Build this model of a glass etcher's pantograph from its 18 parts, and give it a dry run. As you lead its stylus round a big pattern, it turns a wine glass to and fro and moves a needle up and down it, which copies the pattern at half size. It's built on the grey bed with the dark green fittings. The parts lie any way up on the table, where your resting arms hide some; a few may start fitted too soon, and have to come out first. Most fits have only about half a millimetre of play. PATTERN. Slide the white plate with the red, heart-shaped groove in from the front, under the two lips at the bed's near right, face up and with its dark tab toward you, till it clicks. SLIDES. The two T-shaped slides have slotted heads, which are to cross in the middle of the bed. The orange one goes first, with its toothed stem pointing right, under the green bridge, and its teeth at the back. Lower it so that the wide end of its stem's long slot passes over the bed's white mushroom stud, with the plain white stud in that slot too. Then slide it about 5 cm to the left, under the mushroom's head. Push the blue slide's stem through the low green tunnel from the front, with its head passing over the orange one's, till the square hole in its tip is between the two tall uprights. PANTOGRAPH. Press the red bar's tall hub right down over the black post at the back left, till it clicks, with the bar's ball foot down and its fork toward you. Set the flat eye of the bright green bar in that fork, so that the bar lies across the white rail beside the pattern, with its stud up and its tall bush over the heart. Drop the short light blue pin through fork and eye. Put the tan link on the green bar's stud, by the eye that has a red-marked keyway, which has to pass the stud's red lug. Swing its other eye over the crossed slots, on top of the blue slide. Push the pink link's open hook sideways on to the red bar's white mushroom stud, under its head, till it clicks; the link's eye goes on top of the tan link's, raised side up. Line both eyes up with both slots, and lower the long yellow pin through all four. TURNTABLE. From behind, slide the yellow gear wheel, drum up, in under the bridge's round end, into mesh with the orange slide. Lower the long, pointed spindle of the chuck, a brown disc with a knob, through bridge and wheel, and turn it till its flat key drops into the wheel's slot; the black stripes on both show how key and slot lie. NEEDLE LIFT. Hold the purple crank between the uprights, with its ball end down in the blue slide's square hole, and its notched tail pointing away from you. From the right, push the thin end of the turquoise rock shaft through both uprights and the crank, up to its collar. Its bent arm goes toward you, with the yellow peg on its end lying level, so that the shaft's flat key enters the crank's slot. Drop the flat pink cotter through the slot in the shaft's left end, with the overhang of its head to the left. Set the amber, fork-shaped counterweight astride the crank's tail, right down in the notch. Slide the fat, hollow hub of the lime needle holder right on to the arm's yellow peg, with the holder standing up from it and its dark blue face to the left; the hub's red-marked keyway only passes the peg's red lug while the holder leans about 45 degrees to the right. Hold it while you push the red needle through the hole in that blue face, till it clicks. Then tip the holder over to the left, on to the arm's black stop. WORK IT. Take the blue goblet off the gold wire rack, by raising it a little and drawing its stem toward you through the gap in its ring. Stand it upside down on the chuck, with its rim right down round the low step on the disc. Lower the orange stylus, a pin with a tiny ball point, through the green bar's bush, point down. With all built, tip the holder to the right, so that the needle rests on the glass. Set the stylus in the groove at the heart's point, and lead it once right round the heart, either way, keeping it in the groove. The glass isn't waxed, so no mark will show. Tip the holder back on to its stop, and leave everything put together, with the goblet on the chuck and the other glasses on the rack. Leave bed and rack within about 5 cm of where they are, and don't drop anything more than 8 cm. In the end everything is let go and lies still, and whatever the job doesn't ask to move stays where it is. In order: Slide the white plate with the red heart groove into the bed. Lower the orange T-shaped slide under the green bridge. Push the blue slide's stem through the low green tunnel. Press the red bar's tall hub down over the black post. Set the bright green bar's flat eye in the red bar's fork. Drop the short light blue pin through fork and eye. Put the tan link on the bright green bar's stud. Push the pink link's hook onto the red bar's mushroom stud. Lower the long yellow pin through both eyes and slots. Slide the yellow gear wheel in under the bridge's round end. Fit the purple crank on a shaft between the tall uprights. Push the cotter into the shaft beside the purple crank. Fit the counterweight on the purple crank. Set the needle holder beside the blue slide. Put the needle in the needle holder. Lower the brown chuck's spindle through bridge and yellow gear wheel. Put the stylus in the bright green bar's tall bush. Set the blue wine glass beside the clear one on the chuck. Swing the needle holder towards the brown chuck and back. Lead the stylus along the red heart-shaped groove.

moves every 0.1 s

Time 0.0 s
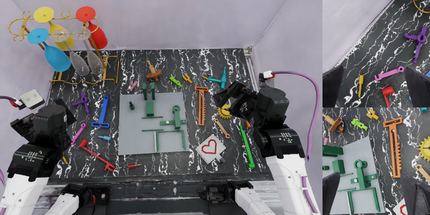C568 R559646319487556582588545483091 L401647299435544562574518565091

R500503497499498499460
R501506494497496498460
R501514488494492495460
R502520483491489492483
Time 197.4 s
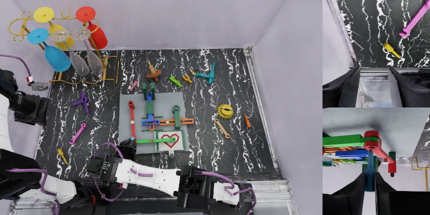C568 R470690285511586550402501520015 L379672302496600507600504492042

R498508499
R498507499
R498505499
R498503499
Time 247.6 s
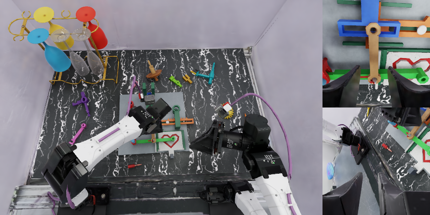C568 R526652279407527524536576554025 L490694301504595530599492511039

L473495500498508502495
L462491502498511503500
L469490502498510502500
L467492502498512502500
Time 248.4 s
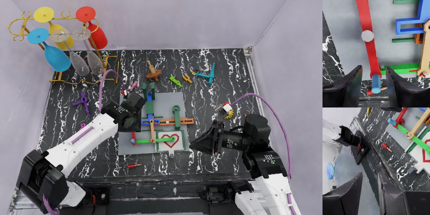C568 R526652279407527524536576554025 L467691301503597525600497498036

L454499500498514502500
L455501501498514502500
L456502501498514502500
L457503502498514502500
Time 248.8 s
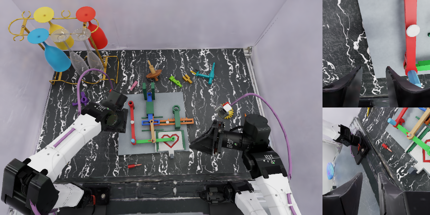C568 R526652279407527524536576554025 L452691300502598522599500490036

L457504502498514502500
L457504503498514502500
L456505502498515502500
L457506503498515502500
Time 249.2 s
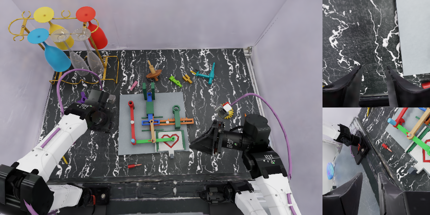C568 R526652279407527524536576554025 L437692300501598518598502482036

L457507502498515502500
L457508503498515501500
L457509504498516501500
L457510505499516501500
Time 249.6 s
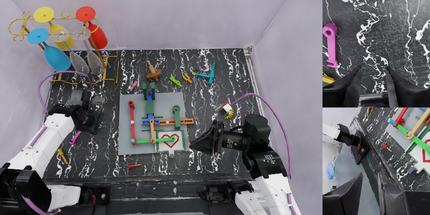C568 R526652279407527524536576554025 L422694299500599514596504474036

L464510506499516501500
L468512506499516501500
L472513507499515501500
L474515507498514501500
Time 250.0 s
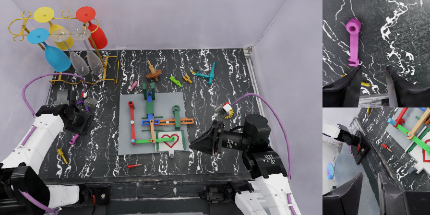C568 R526652279407527524536576554025 L411695299499599513593505464036

L484514506498511500500
L487513507499510500500
L489512507499508499500
L488512507500507499500
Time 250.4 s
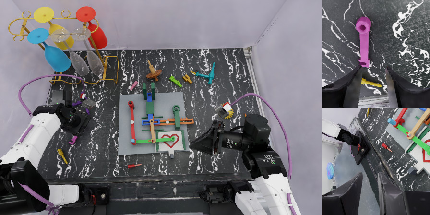C568 R526652279407527524536576554025 L407697299499599511590506457036

L488513506499506499500
L492511506500506499500
L493511506499506499500
L493511505499506499500
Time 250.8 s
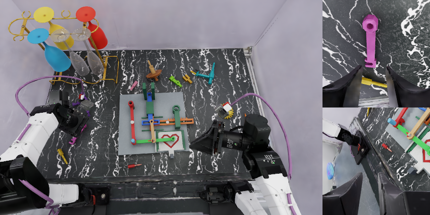C568 R526652279407527524536576554025 L403698299498599510589506454036

L492512505499505499500
L493511506499504499500
L496509506500504499500
L498508506500503499500
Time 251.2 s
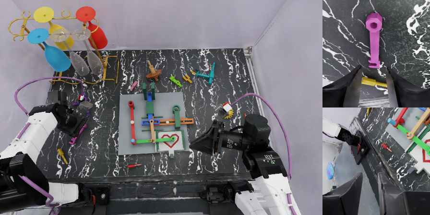C568 R526652279407527524536576554025 L402700299498600509587506452036

L499507506
L499507505
L500507505
L500506504
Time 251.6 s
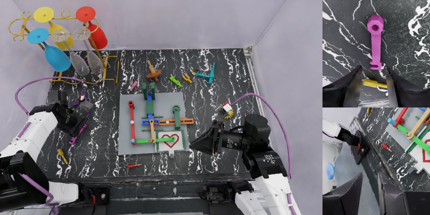C568 R526652279407527524536576554025 L401701299498600509587506451036

L501504503
L501502502
hold
hold
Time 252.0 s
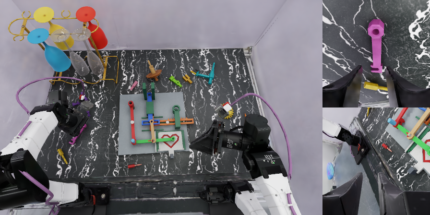C568 R526652279407527524536576554025 L401701300499599510586506450036

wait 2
L499501497
L499502495499499499500
L499506495497499499500
L499508496496499499500
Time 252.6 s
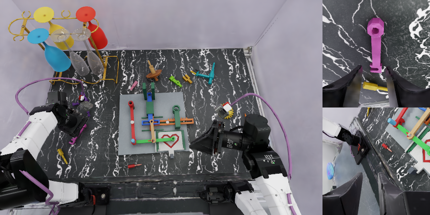C568 R526652279407527524536576554025 L401702299500600509587504451036

L500512498495500499500
L500513499495500499500
L500508501497500499500
L500506502498500500500
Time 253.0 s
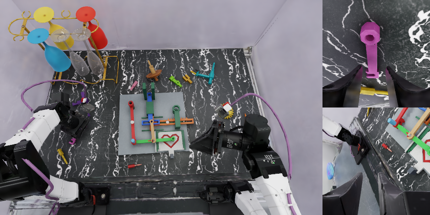C568 R526652279407527524536576554025 L401707298501600502587500451036

L499504504498500500500
L499505504498500500500
L499503505
L499501507499500500500
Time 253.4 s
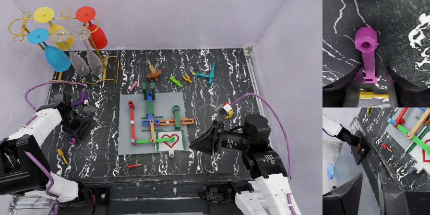C568 R526652279407527524536576554025 L402710297502600498587497451036

L498500508
L498499509
L498498509
L498498509
L498498509
L498498509
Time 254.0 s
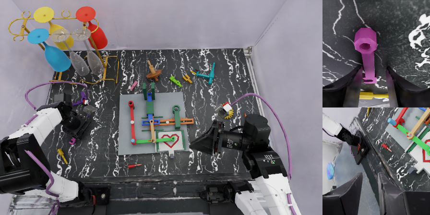C568 R526652279407527524536576554025 L402710297503600497587496451036

L498498509
L498498508
L499498508
L499498507
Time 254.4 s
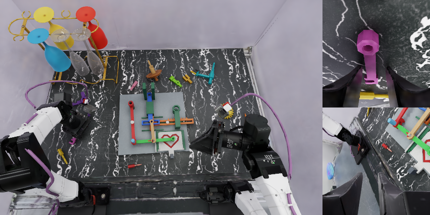C568 R526652279407527524536576554025 L401710297503600497587496451036

L499498505
L499498504
L499498504
L500498503
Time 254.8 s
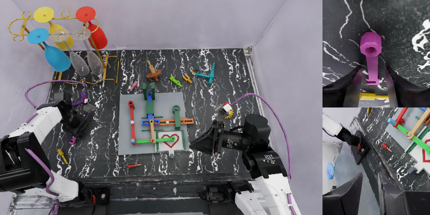C568 R526652279407527524536576554025 L401710298502600498587497451036

L500498502
hold
hold
hold
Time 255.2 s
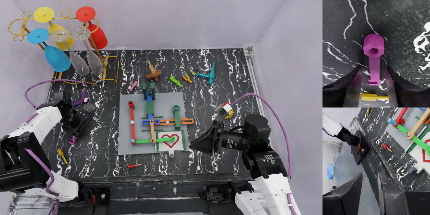C568 R526652279407527524536576554025 L401710299502600500587498451036

L501499498
L501500497
L501499497
L500499498
L500500498
hold
L500500499499500500464
L500500499499500500464
L500500499499500500477
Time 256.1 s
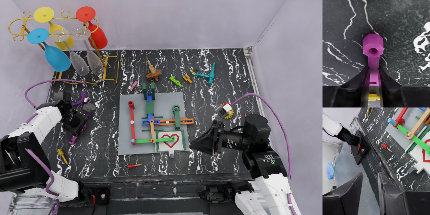C568 R526652279407527524536576554025 L401710299502600500587498451014

L500500499499500500487
L500500499499500500487
L500500499499500500487
hold
hold
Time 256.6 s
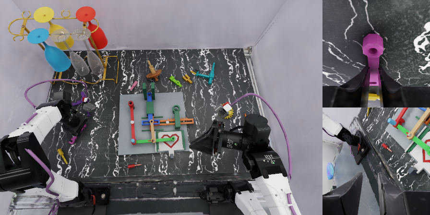C568 R526652279407527524536576554025 L401710299502600499587498451014

hold
hold
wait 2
L500492500
L500485500
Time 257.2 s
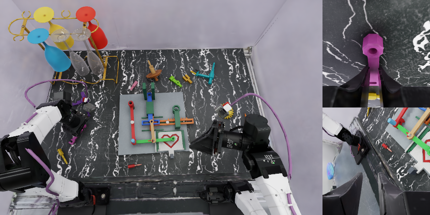C568 R526652279407527524536576554025 L401709299502600498587497451014

L507478500501504500490
L515474499501508500490
L528472498502513500490
L538469499504519499490
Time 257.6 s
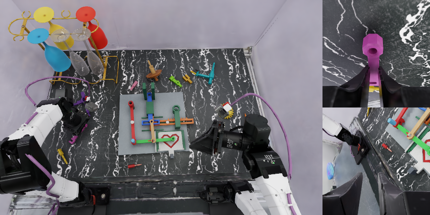C568 R526652279407527524536576554025 L405704299502600497584497445014

L536473500504518499490
L537476499504517499490
L539479499503516498490
L544479499503517498490
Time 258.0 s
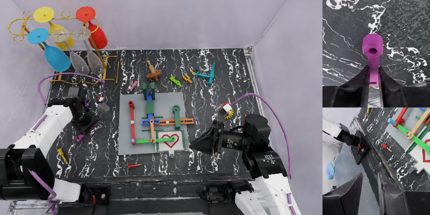C568 R526652279407527524536576554025 L417699299502600498572498431014

L533482500503512498490
L534482500503511497490
L535483499503510497490
L542482499503512497490
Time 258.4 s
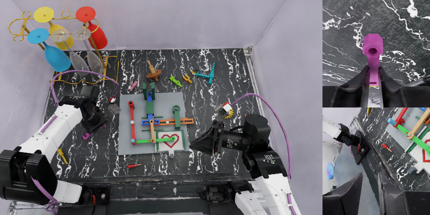C568 R526652279407527524536576554025 L427695299502600499562498421014

L536485499504509497490
L537486499503508497490
L537487498503507497490
L544485499503509497490
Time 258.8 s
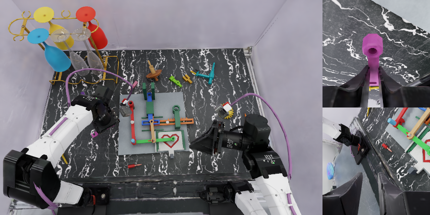C568 R526652279407527524536576554025 L438692300504600501552499414014

L537489499503507497490
L536492498501507498490
L536496497500508498490
L544496498500510499490
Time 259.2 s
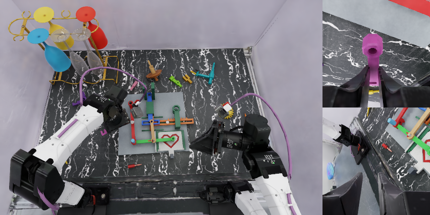C568 R526652279407527524536576554025 L450689300505600502542500409014

L537496497501508498490
L536497497501509498490
L536498498501510498490
L539498499501511498490
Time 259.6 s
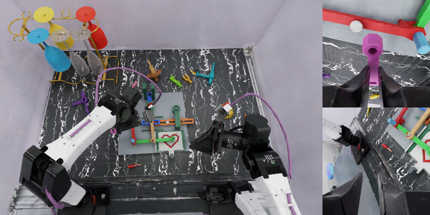C568 R526652279407527524536576554025 L461688300506600503531501405014

L543500499502514498490
L541501498502516498490
L535502499502515498490
L532503500502515498490
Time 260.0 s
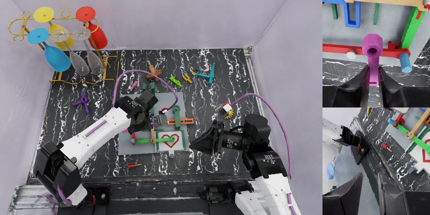C568 R526652279407527524536576554025 L472689300507600503517501401014

L524503500501513498490
L520502501501511498490
L515503502501508498490
L511504503500506498490
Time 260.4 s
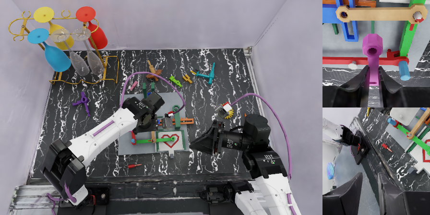C568 R526652279407527524536576554025 L477690300507600502509501400014

L508509503499504499490
L507512503498503500490
L507514503498502500490
L506514503498501500490
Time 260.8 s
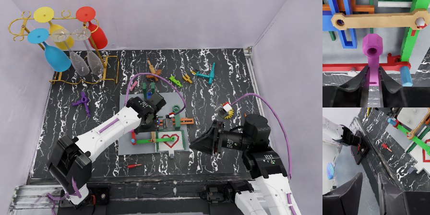C568 R526652279407527524536576554025 L477694300504600499507499400014

L506510504498501500490
L506507506
L506504509500500498490
L505503508
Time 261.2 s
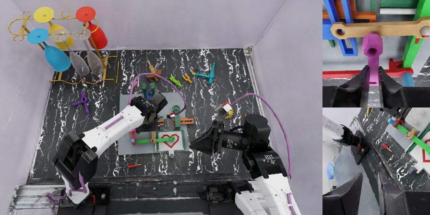C568 R526652279407527524536576554025 L478697301502600497507497400014

L505501509501500497490
L504501510501499497490
L503500509501499497490
L503500507501500497490
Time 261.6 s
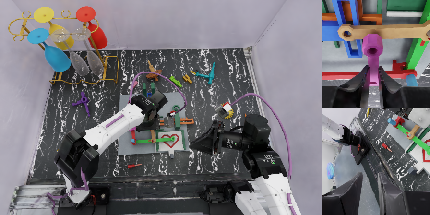C568 R526652279407527524536576554025 L478697303503600498508498400014

L503500504
L504500504
L504500504
L504500504
L503500503
L502500502
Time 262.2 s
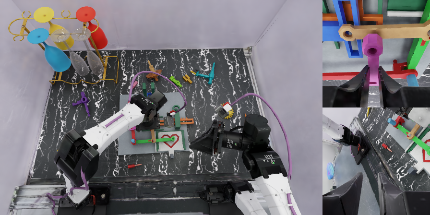C568 R526652279407527524536576554025 L478697303504600497508497400014

L502500502
L502500502
hold
hold
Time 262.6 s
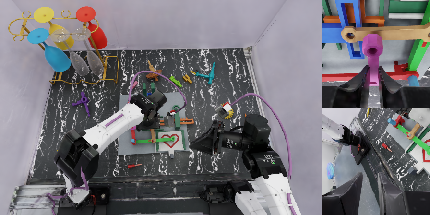C568 R526652279407527524536576554025 L479697303505600498508497400014

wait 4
L499500501
L499501502
L499501503500499500490
L500501503
L501502503
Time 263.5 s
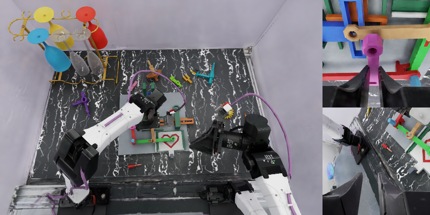C568 R526652279407527524536576554025 L478697304505600498508498400014

L501502503
L501502504500499500490
L501502504
L501501505
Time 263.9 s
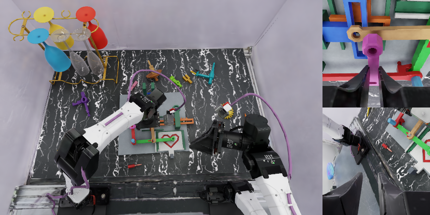C568 R526652279407527524536576554025 L478697305505600498509498400014

L501501504
L500501504500499500490
L500501504
L500501504
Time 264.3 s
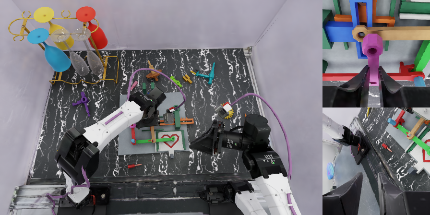C568 R526652279407527524536576554025 L478697306506600499510498400014

L500502504500499500490
L500502503
L499502503
L500501504500499500490
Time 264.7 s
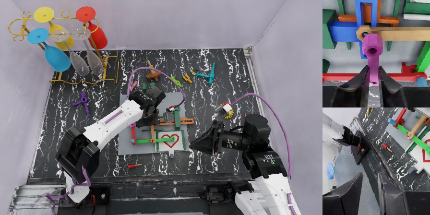C568 R526652279407527524536576554025 L478697307506600499511499401014

L500501504
L500502504
L500502503
L499502502
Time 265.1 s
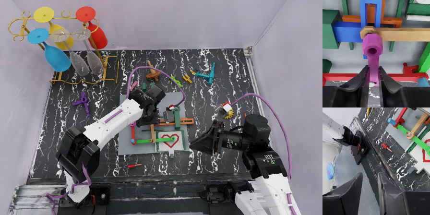C568 R526652279407527524536576554025 L478697308507600499511499401014

L499502501
L499502501
L499502501
L499502501
L499502501
L499502501
hold
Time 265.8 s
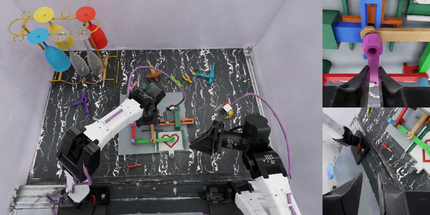C568 R526652279407527524536576554025 L478697308506600499511498401014

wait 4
L499501502
L499501502
L499501503500502501490
L499501504500503501490
L499501505500504501490
L499501506500504501490
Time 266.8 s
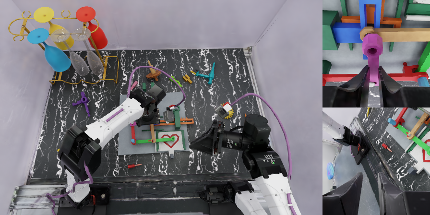C568 R526652279407527524536576554025 L478697308505600497510497401014

L499500509502504501490
L499500512504504500490
L499499515506504500490
L500498518507504499490
